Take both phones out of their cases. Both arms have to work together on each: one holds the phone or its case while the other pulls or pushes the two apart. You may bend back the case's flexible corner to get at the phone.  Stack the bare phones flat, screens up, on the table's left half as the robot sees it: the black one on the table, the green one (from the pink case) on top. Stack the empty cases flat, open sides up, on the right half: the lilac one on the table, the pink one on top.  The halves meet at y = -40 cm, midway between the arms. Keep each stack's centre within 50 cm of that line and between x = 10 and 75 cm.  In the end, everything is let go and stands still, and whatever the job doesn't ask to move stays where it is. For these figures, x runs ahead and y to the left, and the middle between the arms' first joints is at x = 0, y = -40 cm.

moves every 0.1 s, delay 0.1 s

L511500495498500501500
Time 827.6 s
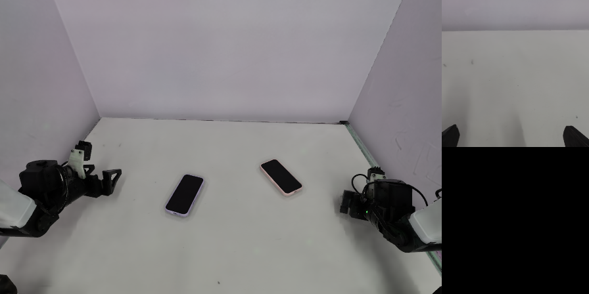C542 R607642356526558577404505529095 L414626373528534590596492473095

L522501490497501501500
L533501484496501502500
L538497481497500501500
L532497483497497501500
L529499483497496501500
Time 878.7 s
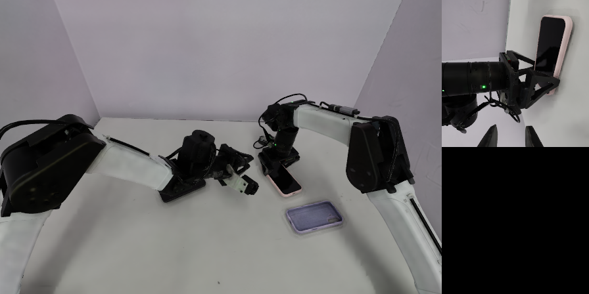C542 R548644388497600507407500463076 L522616371585529544474596486026

R510469484497531502490
R511466484498531503490
R510463487499532503490
R508461491501532504490
R506461493503532504490
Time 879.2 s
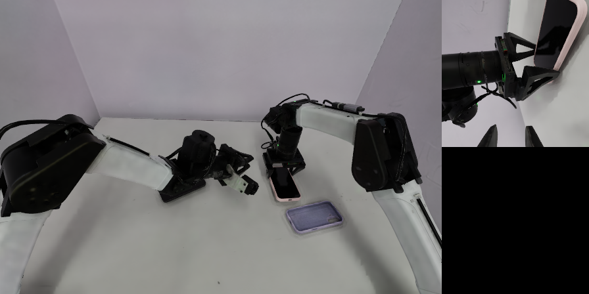C542 R550642381500600497400500495076 L522616371585529544474596486026

R507462492504532505490
R508463492504533505490
R507465493504533505490
R507466496505533505490
R507469495505533505490
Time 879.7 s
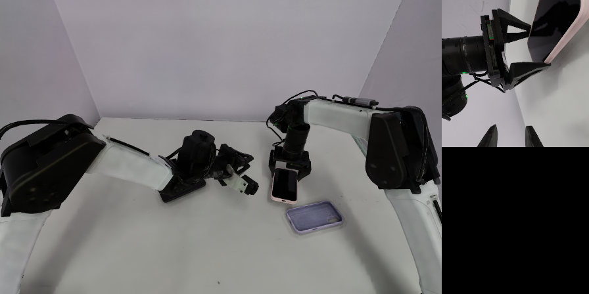C542 R553637374499600493404502529076 L522616371585529544474596486026

R507471495505533505490
R506472496505533505490
R506472497506533506490
R506474496506532506490 L501497494501499500500
R506475495506532506490 L503495488502498500500
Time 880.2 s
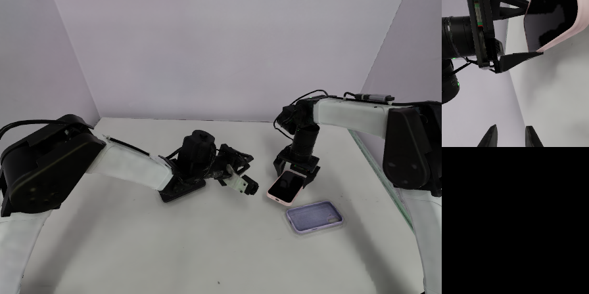C542 R556635367497599489421504561076 L522617371585530544474596486026

R506475496506532506490 L506489478504497500500
R505476497506533506490 L511479468506497499500
R505478496506533505490 L515466463508497497500
R505480495505533505490 L515454464509496495500
R505482495505532505490 L515448469510495493500
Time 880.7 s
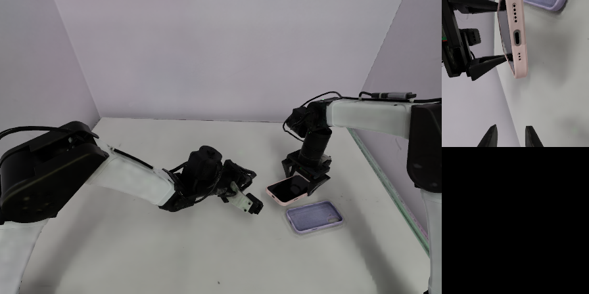C542 R559632361494599489447507584076 L524622359582536545467593485026

R505483497505531506490 L513452473510494493500
R503483501506524505490 L509461482508495494500
R501484505507522505490 L509468487507495494500
R499484507507519505490 L509469490507495494500
R499485506507517505490 L510469490506496494500
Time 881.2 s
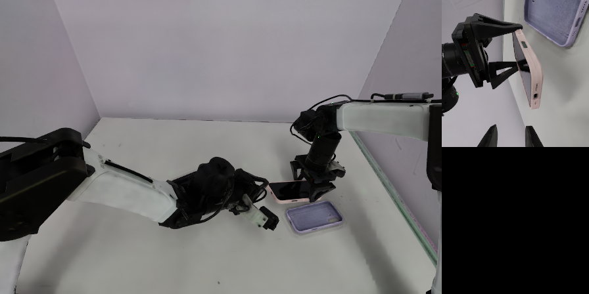C542 R561632356491599489473509596076 L529617349580533550467594491026

R500485506506515505490 L511468491506497494500
R500484507507513505490 L511468492506497493500
R499484509507510505490 L508468497505498493500
R499484509508507505490 L509470501505497493500
R498484509508504505490 L511471503505498493500
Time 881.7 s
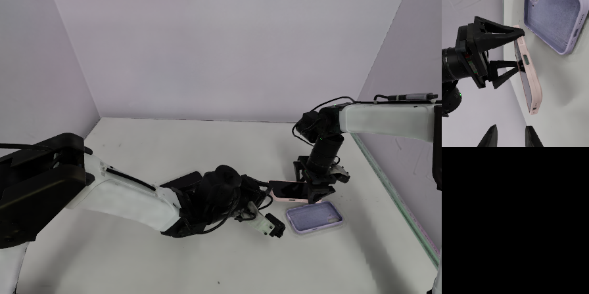C542 R561632355490599489487510599076 L531616345579533553466594492026

R499484509508503504490 L514473503506498493500
R499484509508503504490 L517475503506498493500
R499485509507502504490 L516478503505498493500
R499490507505501503490 L513482502504499494500
R499497504 L509483502504499494500
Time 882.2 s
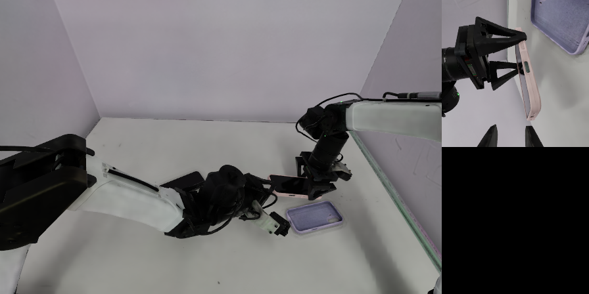C542 R561628357486599495490503599076 L533615345578530555467594494026

R499502501 L509480503504499494500
R499504499 L509479503503499494500
R500504499 L509480502503500494500
R500503499 L508482501503500494500
R500503499 L505488500502500496500
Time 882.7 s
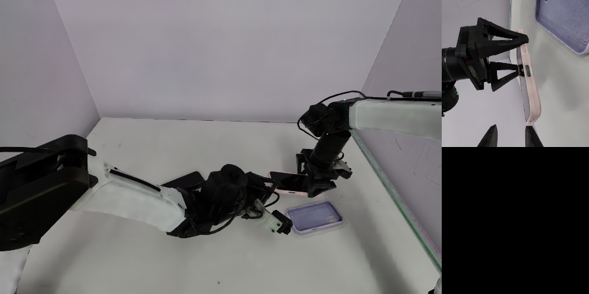C542 R561627358485599497490501599076 L534612346578528556469595496026

R500503499 L503494500
R500503499 L501498501
R500503499
R500503499 L499502500
R500503499 L499503500
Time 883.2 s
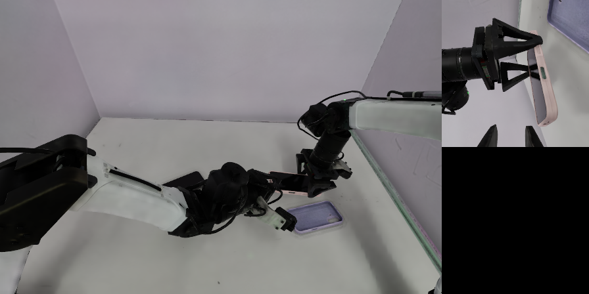C542 R561627358485599497490502599075 L535610346579524557472596497026

R500503499 L499503500
R501503499 L499502500
R501502499 L499502500
R501502499
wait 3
L502504503
L505506507
L509508510
L511506511
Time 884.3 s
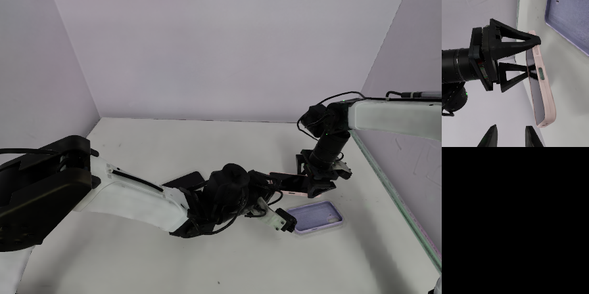C542 R561628358485599496490502599075 L536611346579525557472596497026

L508506507
L502506505
L499506504
L498505503
L497504503
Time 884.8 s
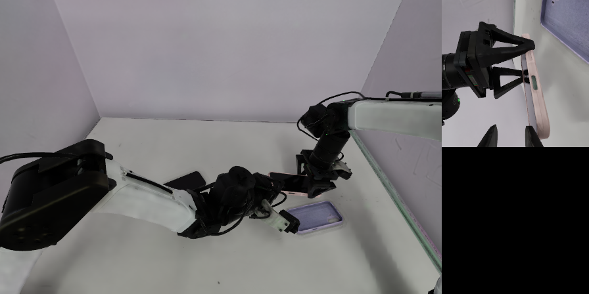C542 R561628358485599496490502599075 L539614347579526556471596497026

L495505502
L494507502
L493510501
L492513501
L492515501
